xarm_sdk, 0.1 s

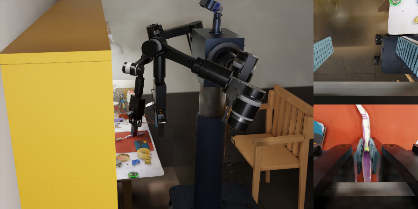R 405 -82 25, 13 5 -99, 42 -91 1, 10. L 325 434 257, 0 1 -100, 1 -100 -1, 84. Camera 479 1775 866, -10 -93 -34, -99 11 0
right.set_servo_cartesian([404.6, -82.1, 24.7, 179.7, -7.8, 24.7])
right.set_gripper_position(101)
left.set_servo_cartesian([324.5, 434.2, 257.3, -179.3, 0.1, 0.3])
left.set_gripper_position(850)

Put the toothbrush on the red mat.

right.set_servo_cartesian([404.6, -82.0, 24.3, 179.7, -7.8, 25.1])
right.set_gripper_position(267)
